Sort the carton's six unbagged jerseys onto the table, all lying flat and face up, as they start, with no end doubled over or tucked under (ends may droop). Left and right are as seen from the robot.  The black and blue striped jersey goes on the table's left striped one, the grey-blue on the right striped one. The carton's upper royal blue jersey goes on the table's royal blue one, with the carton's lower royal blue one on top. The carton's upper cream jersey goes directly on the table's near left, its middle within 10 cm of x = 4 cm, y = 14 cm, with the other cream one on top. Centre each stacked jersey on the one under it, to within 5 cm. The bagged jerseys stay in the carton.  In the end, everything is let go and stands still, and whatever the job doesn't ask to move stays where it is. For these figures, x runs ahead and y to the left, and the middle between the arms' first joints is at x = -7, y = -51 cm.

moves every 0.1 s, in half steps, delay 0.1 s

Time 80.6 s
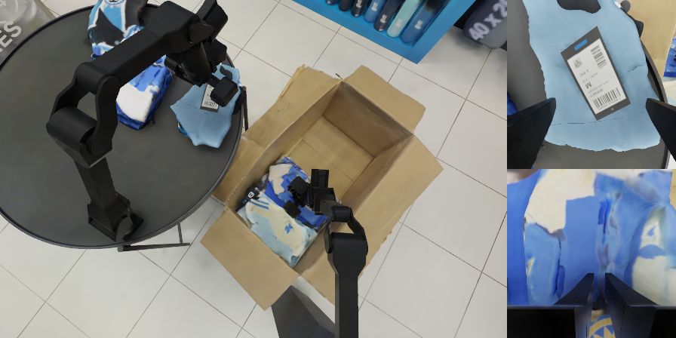C575 R547773299478593530572495569008 L473669349504600504580500440086

R500502498500500500492
R500500500500500500492
hold
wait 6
R500482500
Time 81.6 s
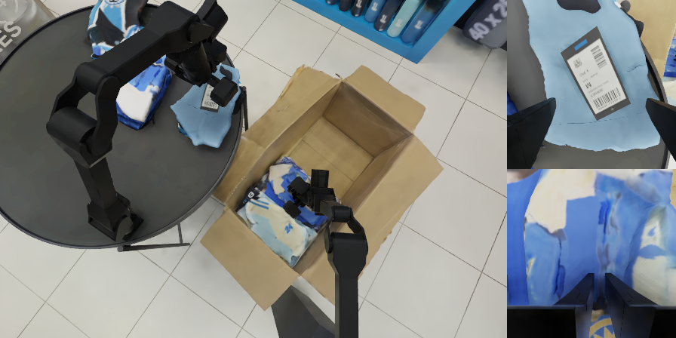C575 R547774299478593530572495569007 L473669349504600504580500440086

R500462500
R500428502
R501402506
R501386506
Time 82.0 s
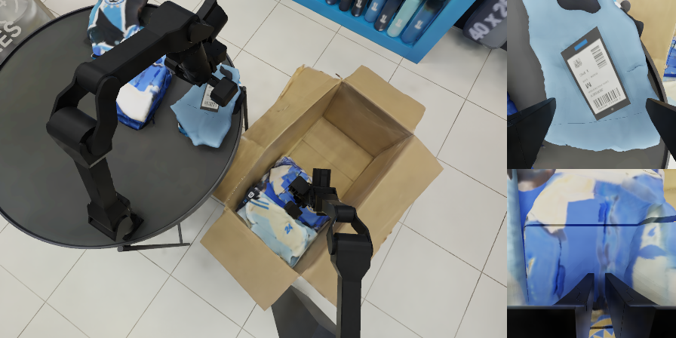C575 R547762298478593529572496569007 L473669349504600504580500440086

R501380506
R499378506
R499378506
R499378506
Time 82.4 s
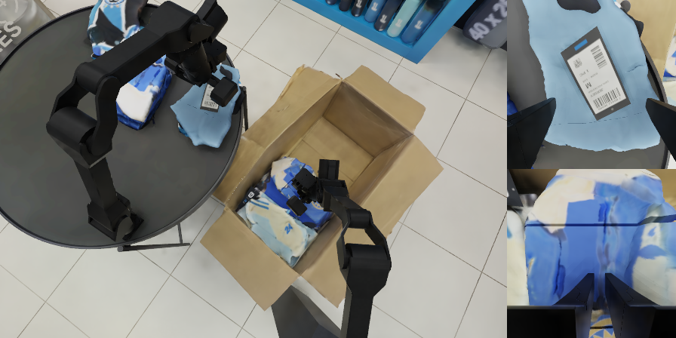C575 R547739299478593529572495569007 L473669349504600504580500440086

R500378504
R496378504
R492378505
R483378510502498500493
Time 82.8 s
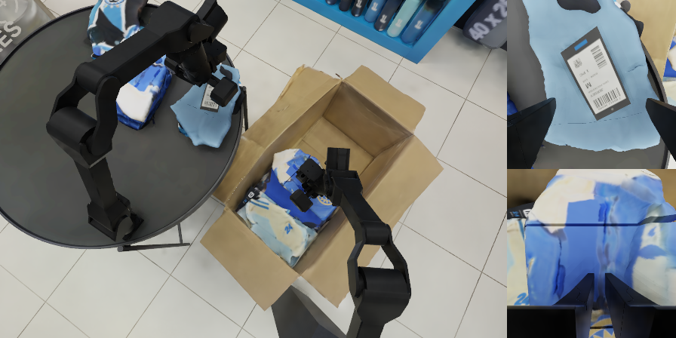C575 R547716300478593529572495569007 L473669349504600504580500440086

R471380513502496502493
R455386516504494502493
R448390519504494502493
R434396521504490502493
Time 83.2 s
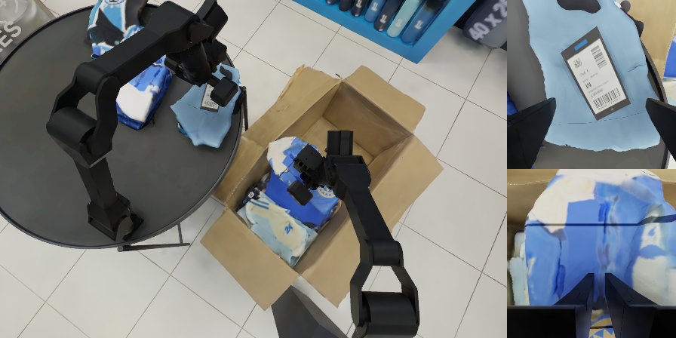C575 R539695303477593529569495572007 L473669349504600504580500440086

R428400521504490502493
R435412518504492502493
R443422518504492502493
R461442514504494502493
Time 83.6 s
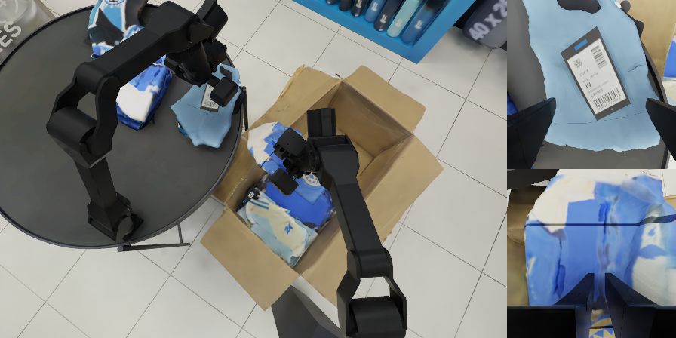C575 R526678307474592529565494576007 L473669349504600504580500440086

R473460509
R486480505
R494488503
R500492502
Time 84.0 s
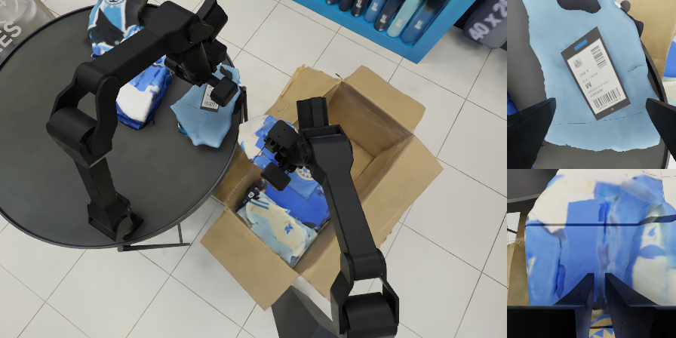C575 R523674308474592529563494577007 L473669349504600504580500440086

R498494504
R500494502
R500492502
R500494502
R498496502
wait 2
